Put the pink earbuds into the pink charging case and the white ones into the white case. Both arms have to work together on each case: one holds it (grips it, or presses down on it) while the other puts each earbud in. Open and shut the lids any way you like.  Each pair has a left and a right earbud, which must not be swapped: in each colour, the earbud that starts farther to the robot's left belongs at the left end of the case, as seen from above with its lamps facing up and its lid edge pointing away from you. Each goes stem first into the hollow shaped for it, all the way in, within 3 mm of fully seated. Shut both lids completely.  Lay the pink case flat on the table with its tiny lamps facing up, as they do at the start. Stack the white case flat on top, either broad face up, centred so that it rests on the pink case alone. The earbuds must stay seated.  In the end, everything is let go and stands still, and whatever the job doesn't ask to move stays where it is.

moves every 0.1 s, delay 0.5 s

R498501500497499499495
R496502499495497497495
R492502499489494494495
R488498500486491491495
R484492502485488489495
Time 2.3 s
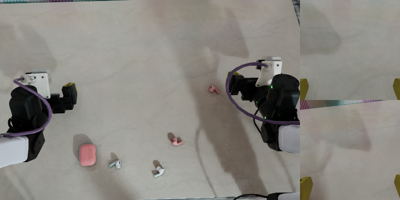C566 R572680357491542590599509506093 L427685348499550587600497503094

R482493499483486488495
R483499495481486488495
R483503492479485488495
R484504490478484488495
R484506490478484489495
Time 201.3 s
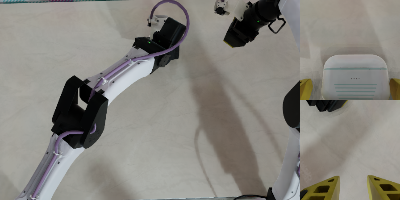C566 R553661376464591520545498589030 L503694391494572569600505503085

L491487491499496501500
L490495493498496502500
L492492494499497501500
L492491495499497500500
L494490496
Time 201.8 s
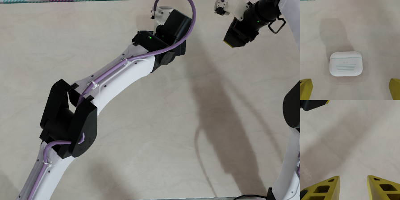C566 R553661376464591520545498589030 L507675384498568573600502501085

L496488497
L498487499
L499489500
L500495500
hold
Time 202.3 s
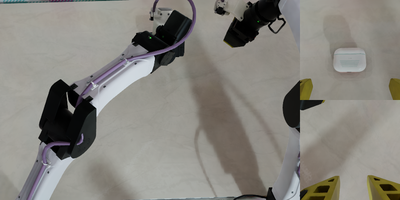C566 R553661376464591520545498589030 L505677382495571570600504503085

L501505500
L501504500
L501504501
L501503501
L501503501
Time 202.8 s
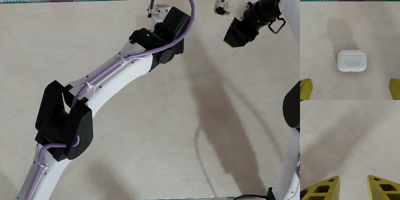C566 R553661376464591520545498589030 L505672382495570572600502504085

L501503501
L501503501
L501503501
L501503501
L501503501
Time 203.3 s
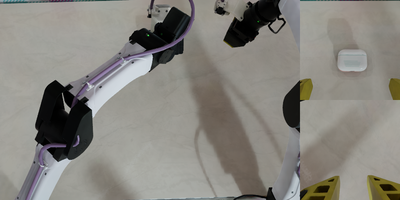C566 R553661376464591520545498589030 L505672382495570572600502504085

L501503500
L501503500
L501503501
L501503501
L501503500
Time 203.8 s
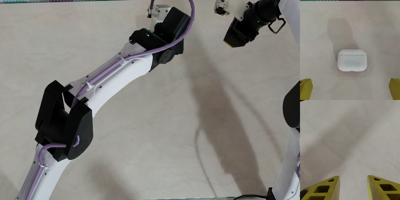C566 R553661376464591520545498589030 L505672382495570572600502504085

L501502500
L501503501
L501502501
L501502500
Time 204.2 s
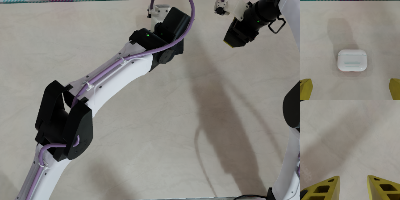C566 R553661376464591520545498589030 L505672382495570572600502504085

L501502500
L501502500
L501502500
L501502500
done
